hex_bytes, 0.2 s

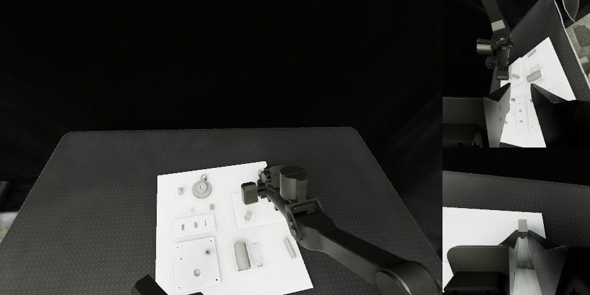R 151 561 321, -21 54 82, 97 0 25, 10. L -27 415 -5, 68 45 58, 5 76 -65, 27. Camera 602, 2 79 62, 100 -3 0

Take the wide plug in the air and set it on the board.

7F97F380380B7FD7F4EBF800800800800800800B13
